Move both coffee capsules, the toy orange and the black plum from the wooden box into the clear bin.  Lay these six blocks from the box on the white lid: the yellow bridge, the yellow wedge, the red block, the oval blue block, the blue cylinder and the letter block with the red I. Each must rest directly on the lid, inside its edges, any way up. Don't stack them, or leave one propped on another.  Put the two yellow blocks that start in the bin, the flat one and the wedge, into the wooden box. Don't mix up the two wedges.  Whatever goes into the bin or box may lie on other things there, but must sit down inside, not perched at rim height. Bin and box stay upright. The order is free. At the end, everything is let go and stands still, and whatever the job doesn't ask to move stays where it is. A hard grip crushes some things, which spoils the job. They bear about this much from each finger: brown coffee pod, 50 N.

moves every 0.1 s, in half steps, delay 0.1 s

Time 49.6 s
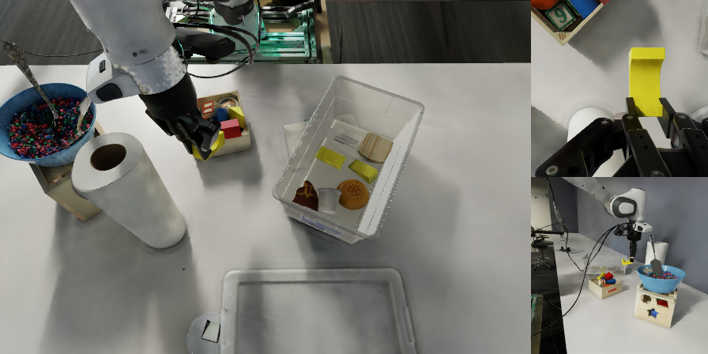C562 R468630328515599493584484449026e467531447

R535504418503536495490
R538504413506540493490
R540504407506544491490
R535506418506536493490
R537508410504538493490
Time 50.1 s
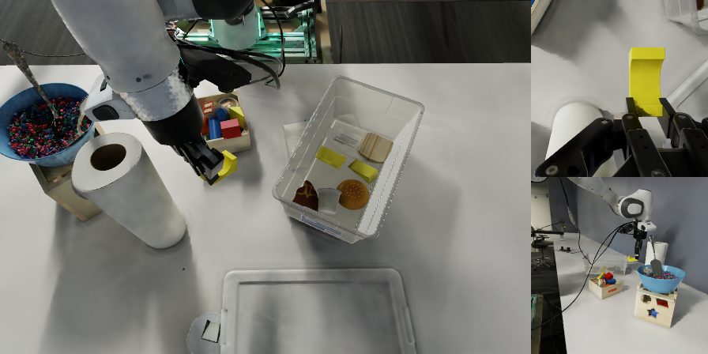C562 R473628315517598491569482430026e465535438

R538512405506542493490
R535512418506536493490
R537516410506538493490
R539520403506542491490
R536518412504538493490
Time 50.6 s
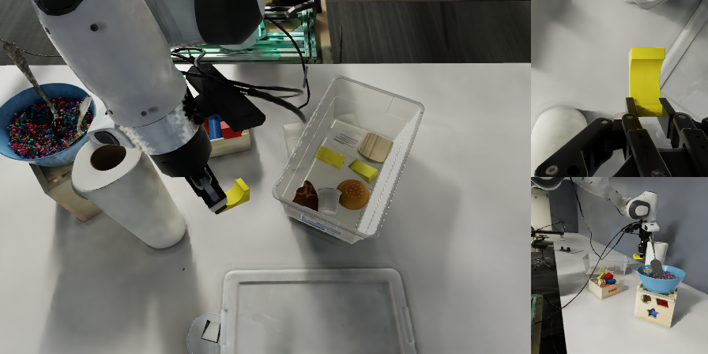C562 R477628302519598489551481416026e465542428

R538528407504538493490
R541534403506540493490
R539534409506536493490
R540550407506536493490
R540562407505538491490
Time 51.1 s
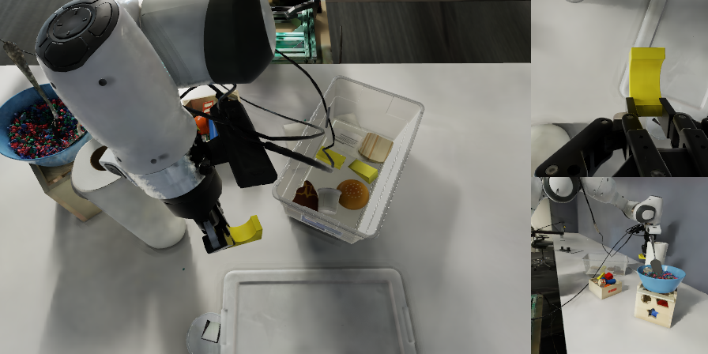C562 R482632289521597487531481407026e466553417

R537572409505538491490
R534586420505536491490
R531596432504534493490
R530598442504532493490
R528592452500526494490
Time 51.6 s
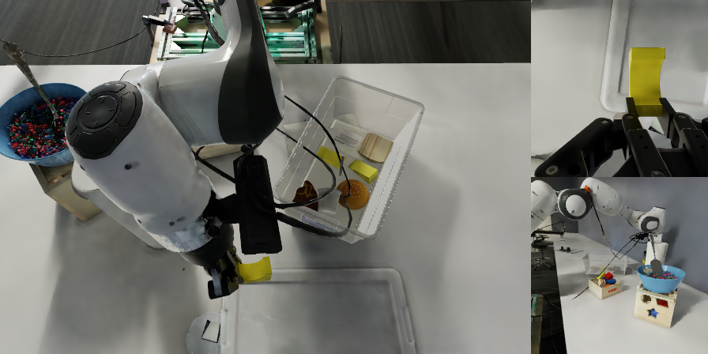C562 R484646280522597487512485402026e467566408

R526582457498520493490
R524568465495516495490
R520546470495512495490
R521538475495510497490
R521532477495508497490
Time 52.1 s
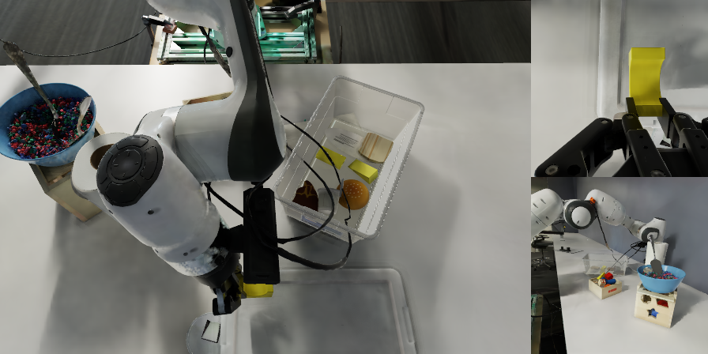C562 R485657277522597487506485401026e468573404

R523532477495508497490
R522534479495508497490
R522528479495508497490
R522528481495508495490
R522528481495508495490
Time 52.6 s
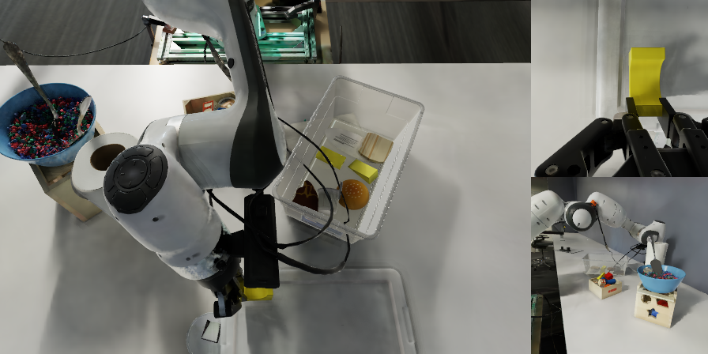C562 R485661277522597487505485401026e468574403

R522530481495508497490
R521528483495506497490
R521524483497506497490
R521520485497506497490
R521514483495506497490
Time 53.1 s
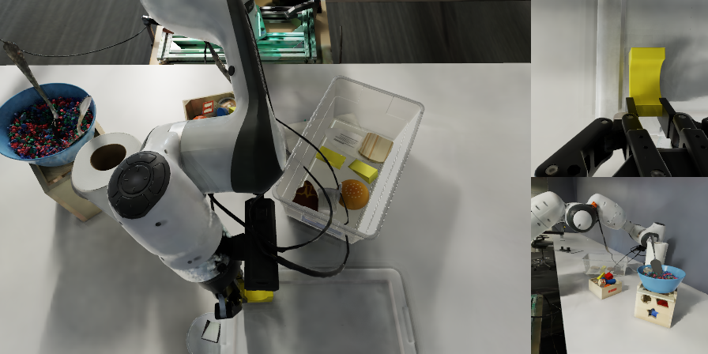C562 R485663276522597487505485401026e468575403

R521512483495506497490
R521512483495506497520
R521512483497506497520
R518512486497506497520
R513510489499504498512
